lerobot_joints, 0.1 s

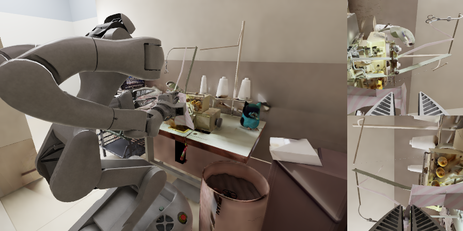R joints -144 8 1 -159 74 -24 37, 271 -92 245, 93 36 11, 13 -3 -99, 12. L joints 145 19 19 -151 -69 -7 -39, 219 32 238, 91 -38 14, -13 4 99, 36. Camera -385 -627 443, 72 61 -34, 65 -76 0
{"right_j1.pos": -144.3, "right_j2.pos": 8.0, "right_j3.pos": 0.8, "right_j4.pos": -159.1, "right_j5.pos": 74.1, "right_j6.pos": -23.7, "right_j7.pos": 36.5, "right_grip.pos": 10, "left_j1.pos": 144.7, "left_j2.pos": 19.2, "left_j3.pos": 18.9, "left_j4.pos": -151.3, "left_j5.pos": -69.3, "left_j6.pos": -7.0, "left_j7.pos": -39.3, "left_grip.pos": 30}

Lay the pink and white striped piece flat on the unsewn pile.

{"right_j1.pos": -145.2, "right_j2.pos": 7.2, "right_j3.pos": -5.1, "right_j4.pos": -158.8, "right_j5.pos": 68.6, "right_j6.pos": -20.1, "right_j7.pos": 36.8, "right_grip.pos": 8, "left_j1.pos": 144.7, "left_j2.pos": 19.2, "left_j3.pos": 18.9, "left_j4.pos": -151.3, "left_j5.pos": -69.3, "left_j6.pos": -7.0, "left_j7.pos": -39.3, "left_grip.pos": 29}
